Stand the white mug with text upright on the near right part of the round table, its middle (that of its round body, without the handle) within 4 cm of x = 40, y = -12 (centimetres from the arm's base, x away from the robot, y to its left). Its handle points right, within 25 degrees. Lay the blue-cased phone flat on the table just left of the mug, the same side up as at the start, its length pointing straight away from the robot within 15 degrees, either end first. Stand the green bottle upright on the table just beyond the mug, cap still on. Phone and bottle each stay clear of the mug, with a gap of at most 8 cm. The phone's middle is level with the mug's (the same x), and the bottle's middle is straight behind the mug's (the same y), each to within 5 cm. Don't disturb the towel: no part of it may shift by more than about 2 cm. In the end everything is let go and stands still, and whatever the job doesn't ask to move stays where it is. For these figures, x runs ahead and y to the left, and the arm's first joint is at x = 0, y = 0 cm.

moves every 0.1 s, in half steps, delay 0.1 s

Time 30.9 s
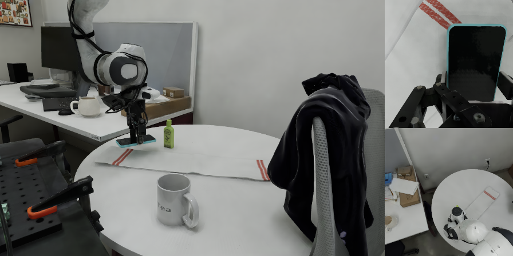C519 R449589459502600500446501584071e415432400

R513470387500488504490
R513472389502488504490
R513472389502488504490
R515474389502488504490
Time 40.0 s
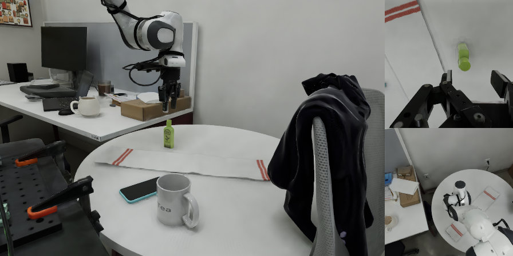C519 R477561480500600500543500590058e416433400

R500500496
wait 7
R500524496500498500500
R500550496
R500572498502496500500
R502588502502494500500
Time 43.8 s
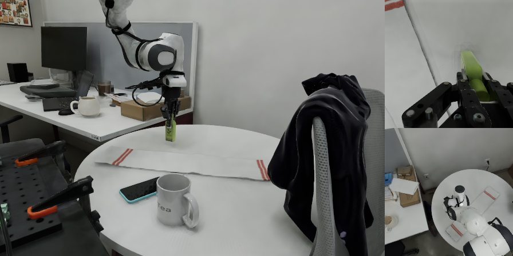C519 R479577482500600503540497591019e420444404

R489470469492500500490
R491470472492500500490
R491472476
R491476480
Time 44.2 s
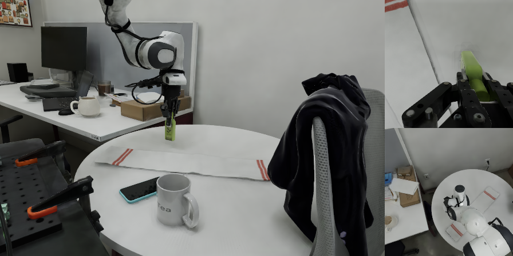C519 R478575481500600501540499592019e419442404

R495484486
R498494492
R500502496
R502506500
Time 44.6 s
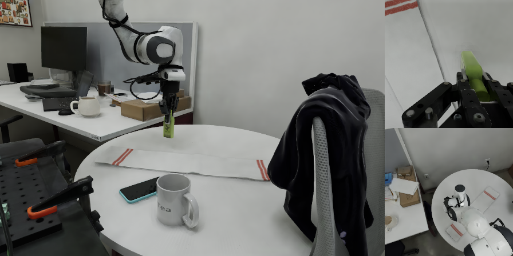C519 R477572478500600500540500592019e418439403

R502508504
R504506506
R504504508
R504504508
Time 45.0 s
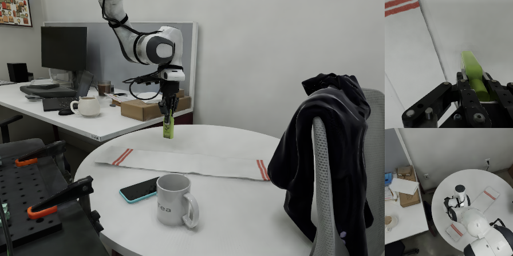C519 R477573478500600499540501592019e418439402

R504504508
R504504508
R504504508
R513494485
R522482459
R531478433502498500490
R532476413
R529476401504494502490
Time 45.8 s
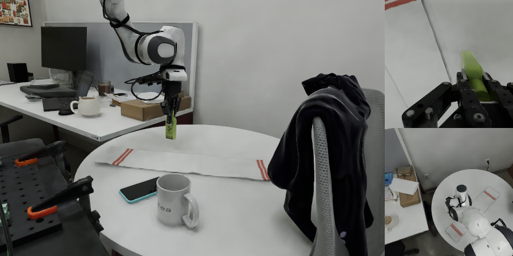C519 R480572474501600498541501591019e419437402

R523476395504494502490
R519476395504494502490
R515478397504494502490
R513480399504494504490
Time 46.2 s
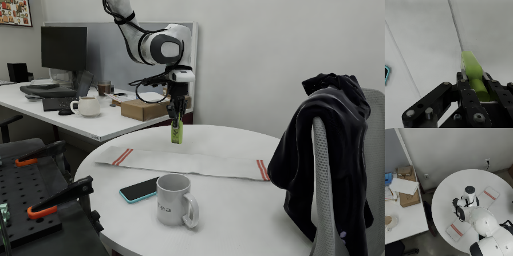C519 R487571461501600498540501591019e421432397

R513480399504494504490
R515480399504494502490
R517480401506494502490
R517482401506496502490
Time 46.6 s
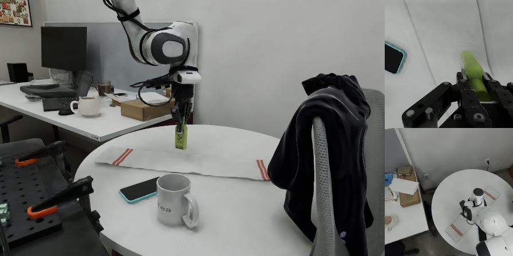C519 R491571447501600497539502592019e424427393

R517482403506496502490
R517482403506496502490
R517482405506496502490
R516482407506496502490
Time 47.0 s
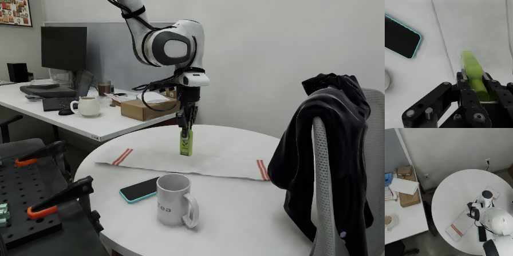C519 R496570433501600497538502592019e427424388

R516482407506496502490
R516482407506496502490
R516482407508496502490
R516484409508496500490
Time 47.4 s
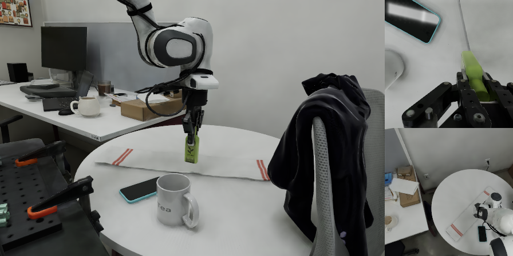C519 R501570419500600497537503593019e430421383

R518486409508496500490
R518492409506496500490
R518496411506496500490
R518506415506498500490
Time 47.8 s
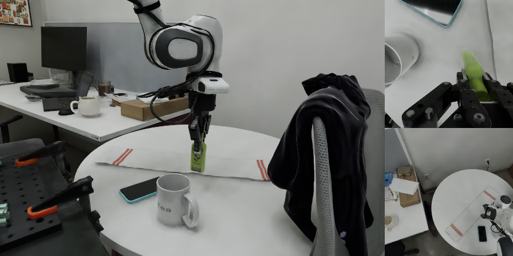C519 R505570406500600497537503593019e434419378

R516514419506498500490
R509510444506498500490
R506522458506498500490
R504530468506498498490
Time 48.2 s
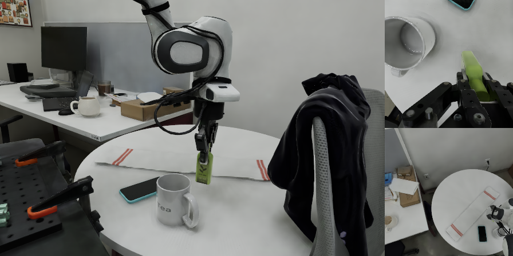C519 R509572393499600497537503593019e438420375

R503530478506496498490
R503536480506496498490
R503536486
R502536490
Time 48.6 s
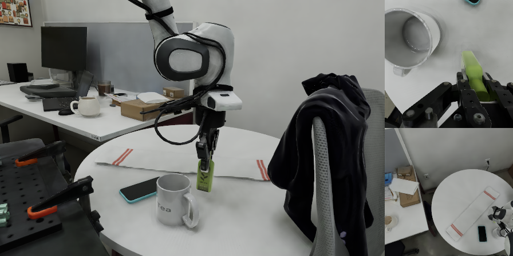C519 R509576390500600498536502593019e440421374

R504526494
R504524498
R508522502
R508522504
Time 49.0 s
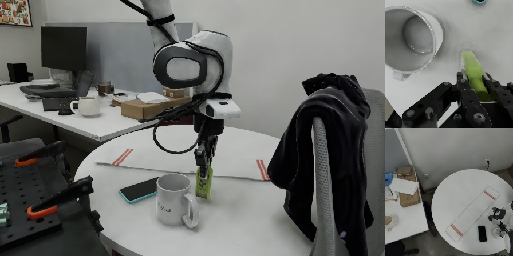C519 R508580389499600498536502593019e443423374

R510522502
R510522502
R510518502
R510516502
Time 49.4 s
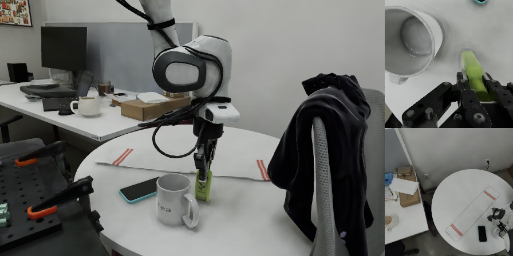C519 R508582389499600498536502593019e444425374

R510512502
R510508502
R510506502
R510504502
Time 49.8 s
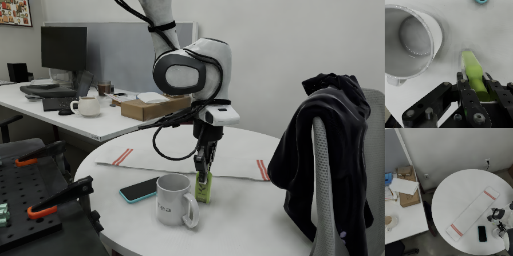C519 R508583389500600498536502593019e444426375

R508504500
R506504500
hold
hold
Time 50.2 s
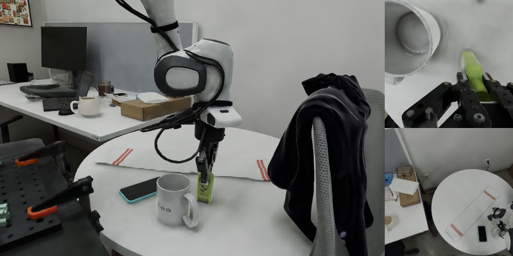C519 R510583389500600500535500594019e445426374

hold
R498502500498500500536
R498502500498500500536
R498500500498502500536
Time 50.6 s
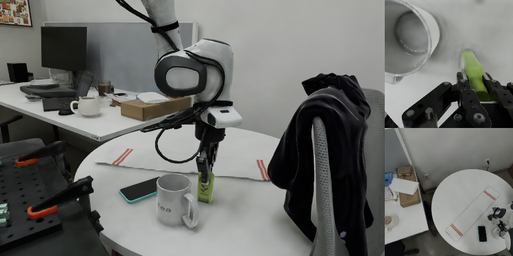C519 R510584389500600500535499594023e446426374

R498500500498502500528
R498464500498502500519
R498430500498502500511
R498396500
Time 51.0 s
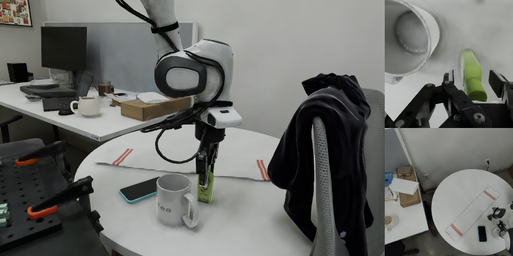C519 R510583389501600500535500594055e445426374

R488372499
R478358493
R469356488500502506500
R463394484500502508500
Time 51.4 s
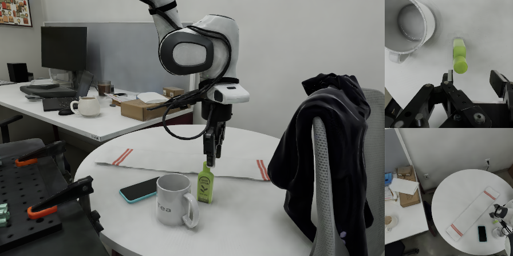C519 R514566391503600500535499594056e437418372

R461432482500502508500
R463468480500502506500
R467486478498502506500
R471494481496502506500
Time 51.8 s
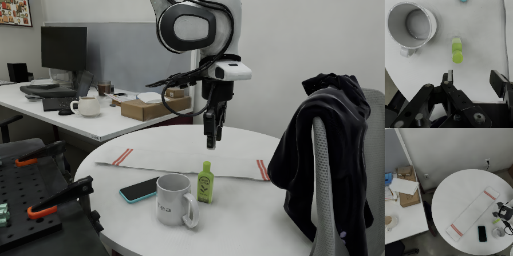C519 R513559391502600502535498594056e433412368

R475492485496502504500
R479488489
R484486495
R490488498
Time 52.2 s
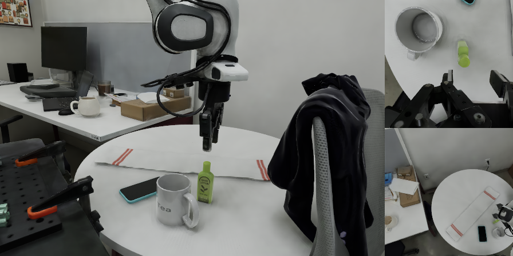C519 R510559390501600499535500594056e432411368

R496492498
hold
hold
R504504500
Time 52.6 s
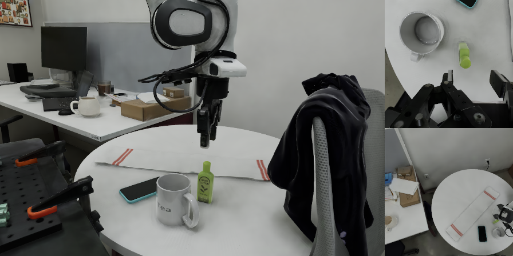C519 R509557389500600500536500593056e431410366

R504506502
R504506502
R504506502
R504504502
R504504502
R504504502
R504504502
R504504500
R506504502
R506502502
R506502502
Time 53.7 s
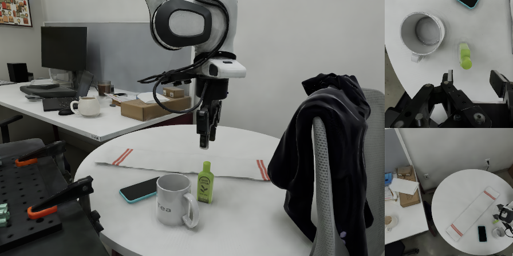C519 R509558389500600500536500593056e431410366

R506500502
R504500502
hold
hold
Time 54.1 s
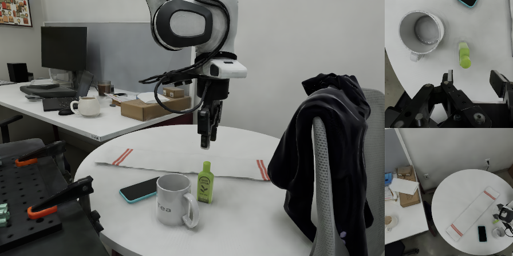C519 R510558389500600499536500593056e431410367

hold
hold
hold
hold
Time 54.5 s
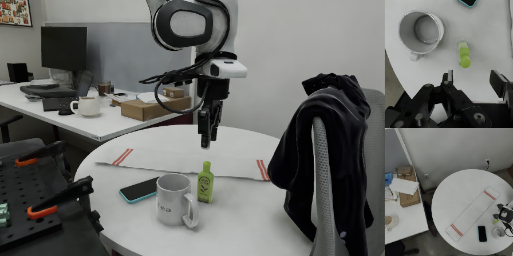C519 R510558389500600499536500593056e431410367

done
